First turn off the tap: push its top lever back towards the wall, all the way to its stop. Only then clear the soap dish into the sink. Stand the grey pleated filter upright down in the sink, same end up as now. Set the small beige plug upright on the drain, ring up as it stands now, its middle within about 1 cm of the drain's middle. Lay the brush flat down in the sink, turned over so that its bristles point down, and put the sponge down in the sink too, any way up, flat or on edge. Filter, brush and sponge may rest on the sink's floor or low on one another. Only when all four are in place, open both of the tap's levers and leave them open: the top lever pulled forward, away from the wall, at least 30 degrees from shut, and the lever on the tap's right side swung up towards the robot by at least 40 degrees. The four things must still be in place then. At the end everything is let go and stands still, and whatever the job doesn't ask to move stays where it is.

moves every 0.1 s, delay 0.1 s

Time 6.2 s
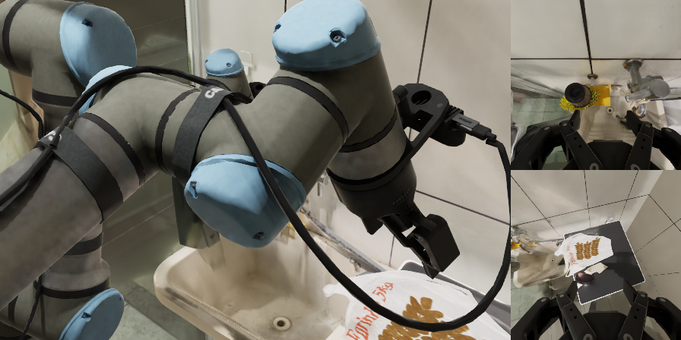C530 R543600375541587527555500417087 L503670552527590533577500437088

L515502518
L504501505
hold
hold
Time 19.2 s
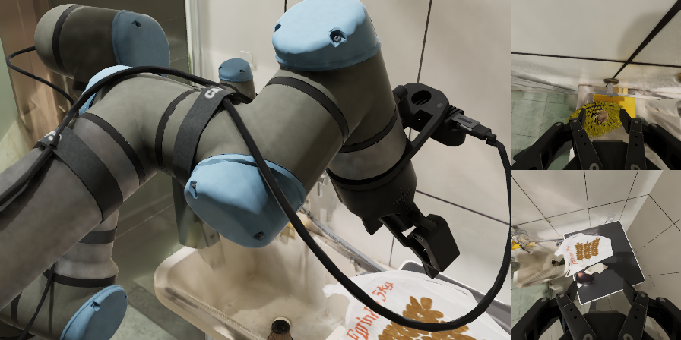C530 R543600375541587527555500417087 L500686569518595526583500444067

L500499500500500500460
L500499500500499499471
L500498500500500499481
L500498500500500500485
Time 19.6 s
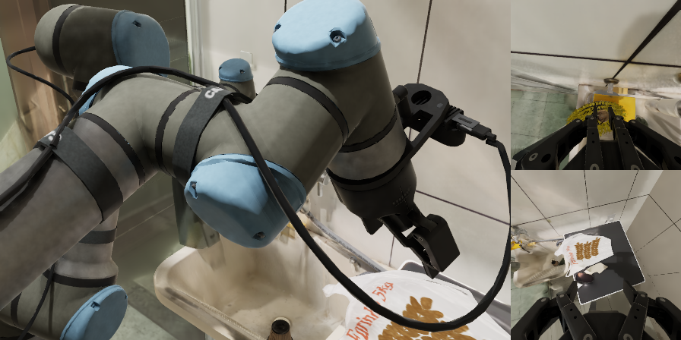C530 R543600375541587527555500417087 L500686569518595526583500444023

L499499500500500500485
L497486493504496498485
L495473485508492495490
L492465476512488493490
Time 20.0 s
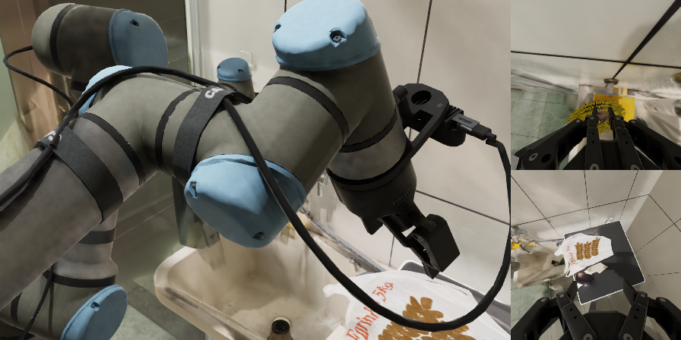C530 R543600375541587527555500417087 L500685569518595527583500445023

L491468475513487492490
L490470473514486491490
L490471473514486491490
L494482482509491494490
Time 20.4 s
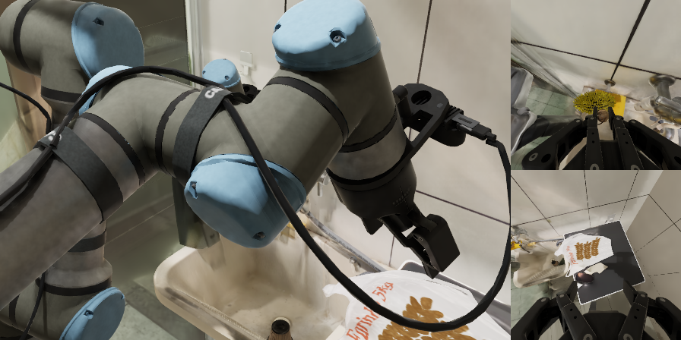C530 R543600375541587527555500417087 L496671559522585548592498461023

L498493493503497498490
hold
hold
hold
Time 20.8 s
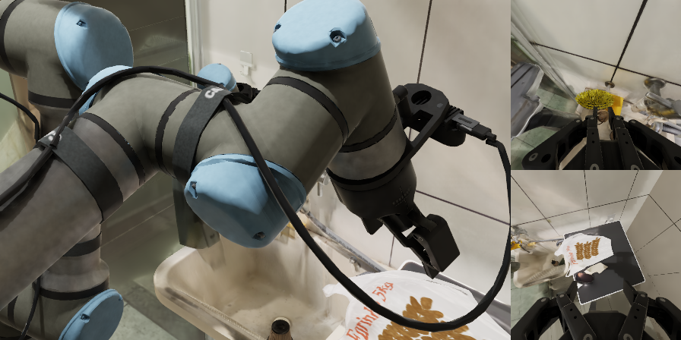C530 R543600375541587527555500417087 L495668556522582553594497465023

L500512500498498499490
L499544498495495497490
L497586493490489494490
L492622483485484491490
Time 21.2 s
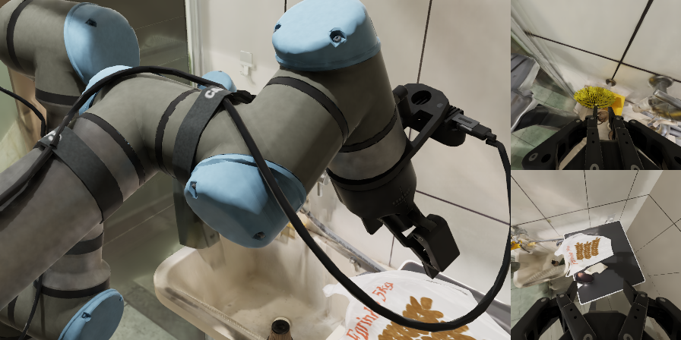C530 R543600375541587527555500417087 L495677556522583551595494470023

L485641468481480490490
L478644452480478490490
L473634440480478491490
L473611436482479492490
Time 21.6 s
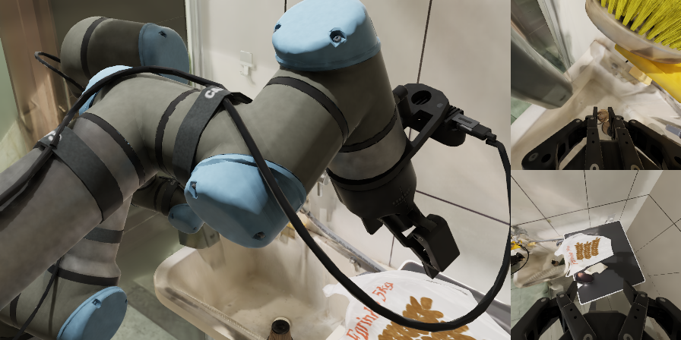C530 R543600375541587527555500417087 L490727543522591536597478498023

L476583442485483494490
L484550460491489497490
L492521481496495499490
L498505495
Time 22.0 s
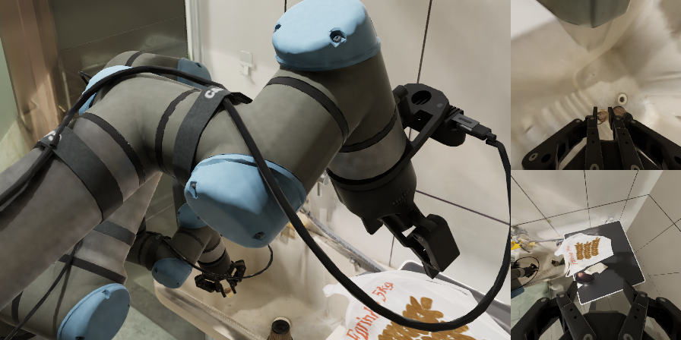C530 R543600375541587527555500417087 L482755525522594526594472520023

hold
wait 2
L503504502500500501490
L512515508500501504490
L525531515500502507490
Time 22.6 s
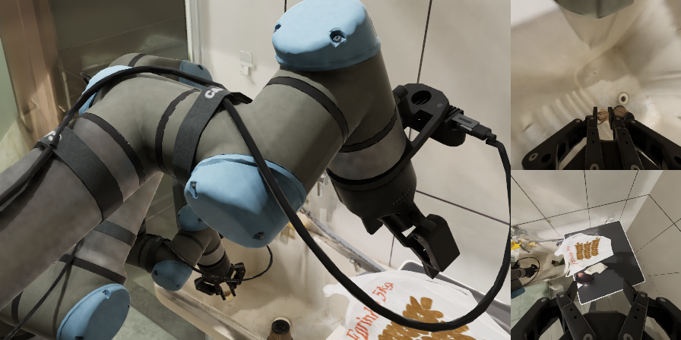C530 R543600375541587527555500417087 L482756525521594525594473521023

L539544519501504510490
L549551519502505512490
L555552516503505514490
L556549511504505513490
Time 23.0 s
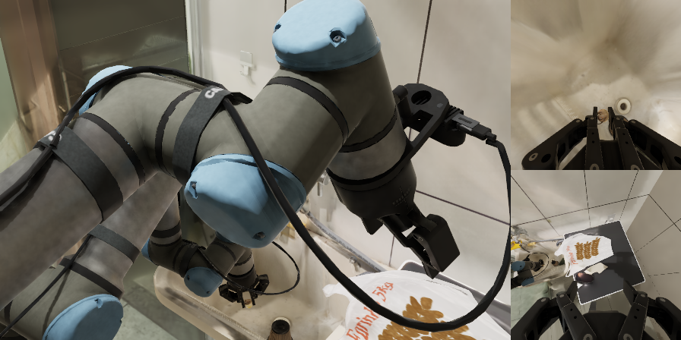C530 R543600375541587527555500417087 L497772532510596526598485516023

L553543505504504512490
L543533501504504509490
L528521499502502506490
L511510499501501503490
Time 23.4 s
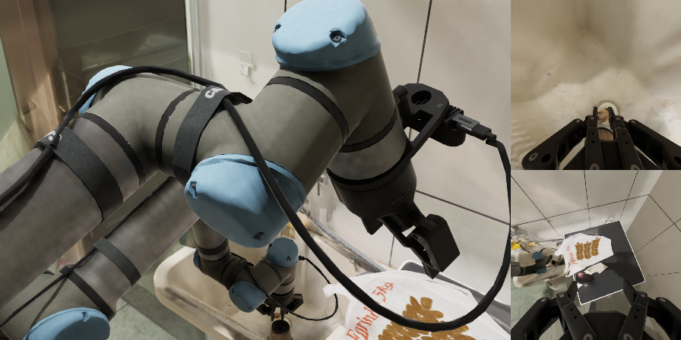C530 R543600375541587527555500417087 L515786534498595531599498511023

L502503499
hold
hold
hold
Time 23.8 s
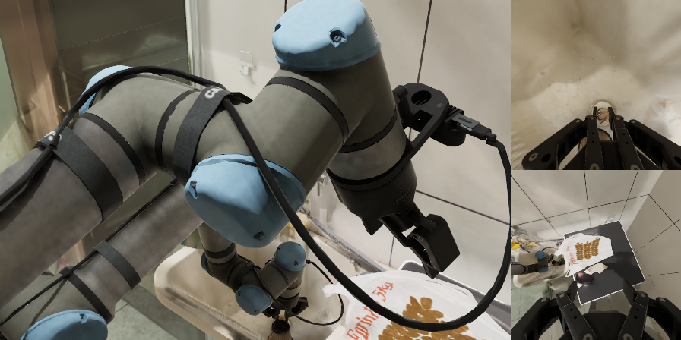C530 R543600375541587527555500417087 L517788534497595531599500510023

L500501499500500500540
L500500499500500500540
L500500499500500500540
L499500500500500500540
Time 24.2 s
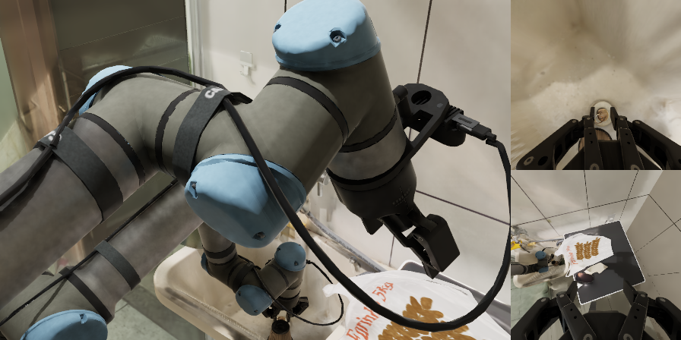C530 R543600375541587527555500417087 L517788534497595531599500510039

L491483497500497497537
L483467494499493494525
L472459496499487490513
L467464500499484487500
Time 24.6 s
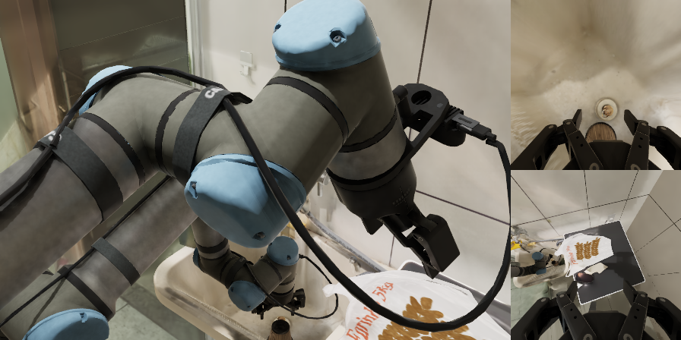C530 R543600375541587527555500417087 L514783532499595531599497514081

L462468502499482486500
L462468502498483486500
L462468503498483487500
L461468503498482486500
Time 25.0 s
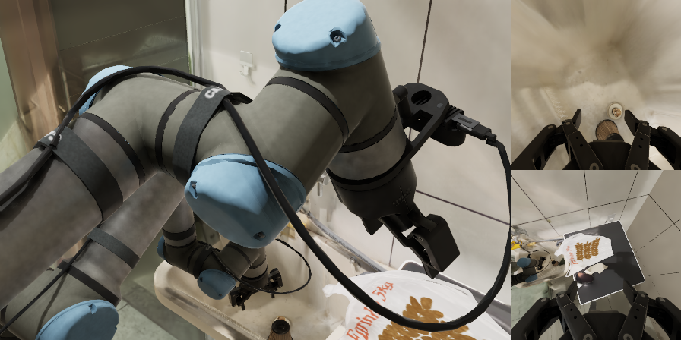C530 R543600375541587527555500417087 L501770532508595530592482535082

L464461504499481487500
L467455504499481489500
L479444507500483494500
L489439508501484497500
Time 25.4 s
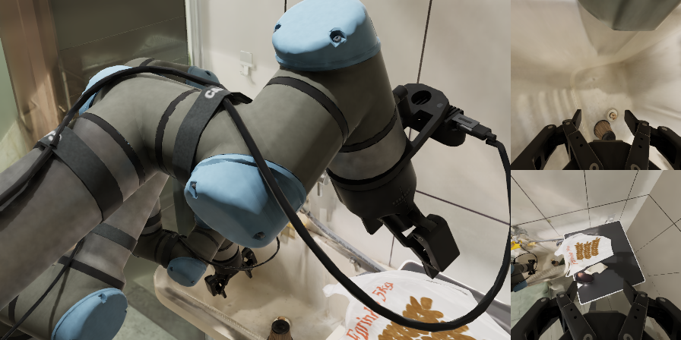C530 R543600375541587527555500417087 L486754533516594531575468557082

L496435509501486499500
L497435508501486499500
L497435508501486500500
L497435508501486500500
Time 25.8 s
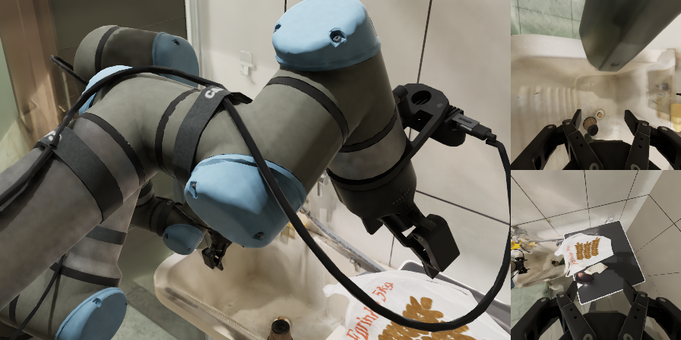C530 R543600375541587527555500417087 L484731536511593534563466570082

L497436508501486500500
L498435510501486500500
L502437516498487501500
L505439523495489501500
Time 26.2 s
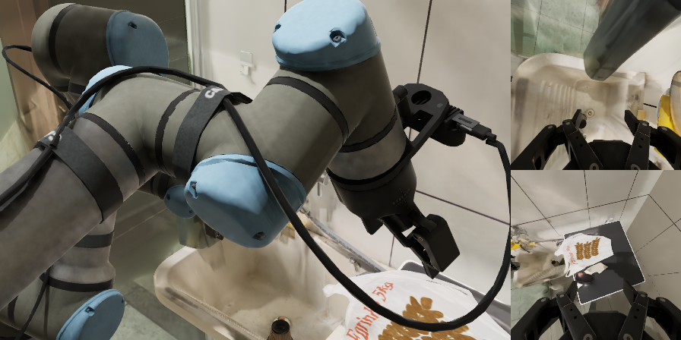C530 R543600375541587527555500417087 L482708539504593536549467580082

L510446534490491502500
L513452540487492503500
L516456544485493503500
L516458544485494503500
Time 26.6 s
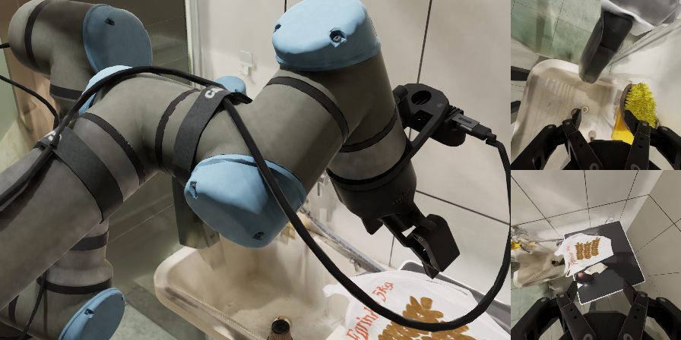C530 R543600375541587527555500417087 L485690549498597526541477588082

L516459544485494502500
L517458544485494503500
L510474527490496502500
L504489512496498501500
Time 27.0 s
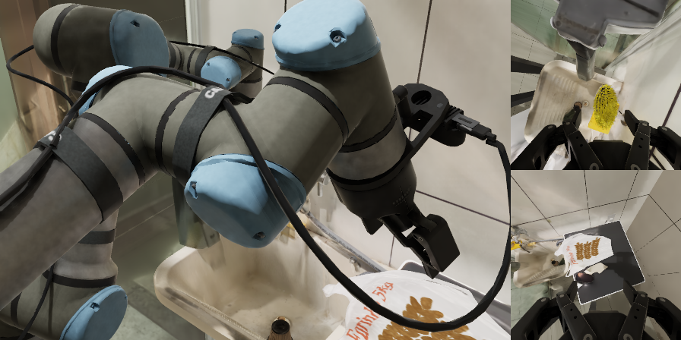C530 R543600375541587527555500417087 L492673567493600505534498594082

hold
hold
hold
hold
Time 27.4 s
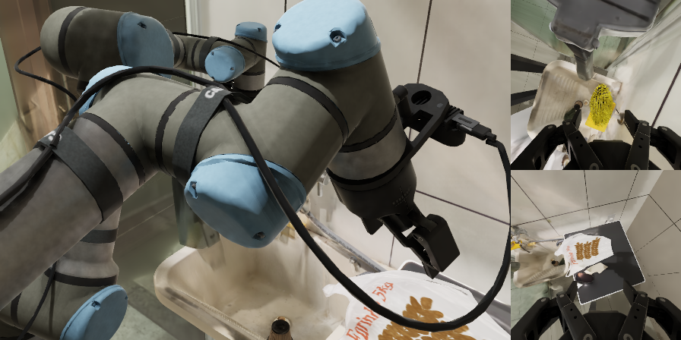C530 R543600375541587527555500417087 L492672569492600503533500594082

L501514501
L501546503500501500500
L500575503500502500500
L498570500
L498537499
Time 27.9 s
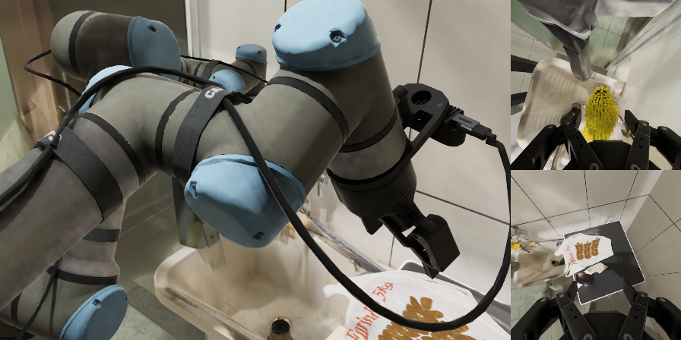C530 R543600375541587527555500417087 L493686569493600503534499594082

L499510499
hold
hold
hold
L500501500500501500464
